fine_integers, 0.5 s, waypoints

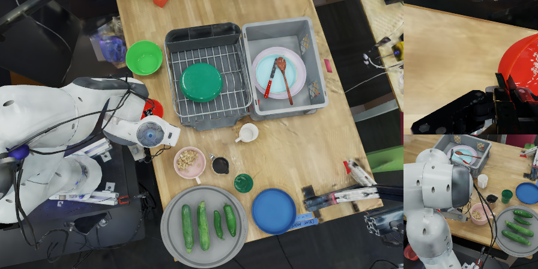R 302 143 123, -9 30 -95, -24 92 32, 4. Camera 442 -86 1114, 3 15 -99, 98 -18 0
30184,14270,12279,3914,-30243,-4915,409

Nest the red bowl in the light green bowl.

30580,37829,15081,3609,-30398,-4855,0
